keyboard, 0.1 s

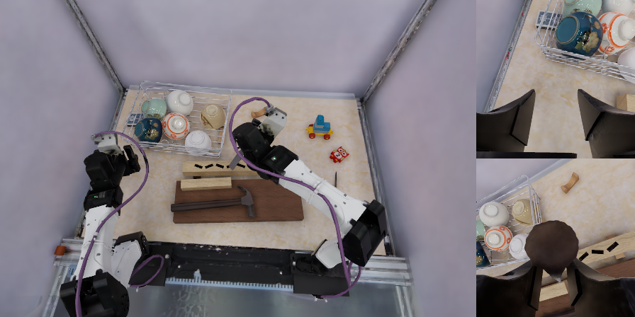R 47 726 451, 7 49 87, 88 38 -29, 31. L -392 810 417, -13 43 89, 99 -3 16, 60. Camera 987, 0 89 46, 100 0 0

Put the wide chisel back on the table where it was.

R> d12 f8 w7 k3 e4 j3 x31
